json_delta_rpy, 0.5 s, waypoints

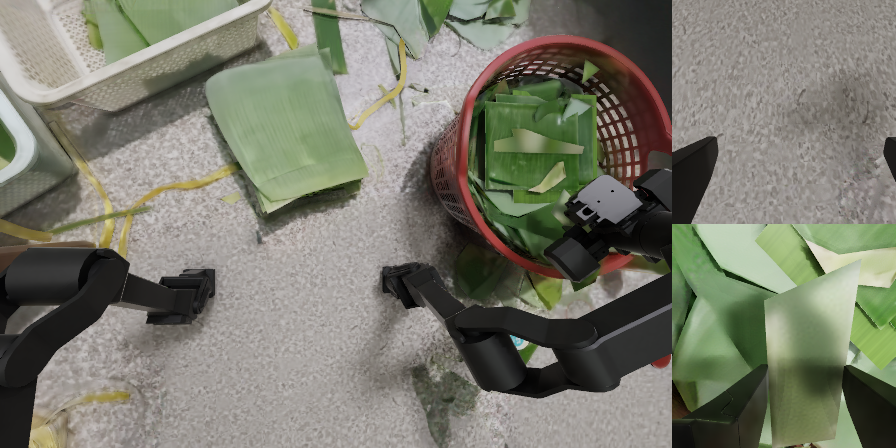R 137 -473 256, 14 -26 -96, 67 -69 28, 36. L -346 237 297, -77 1 -64, 2 100 0, 86. Camera 125 -5 673, 2 -12 -99, 0 -99 12

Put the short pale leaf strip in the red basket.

{"right": {"position": {"x": 102.0, "y": 49.0, "z": -33.8}, "rotation": {"roll": 9.1, "pitch": 5.1, "yaw": 22.7}, "grip": 0.37}, "left": {"position": {"x": 0.1, "y": 0.0, "z": 0.2}}}
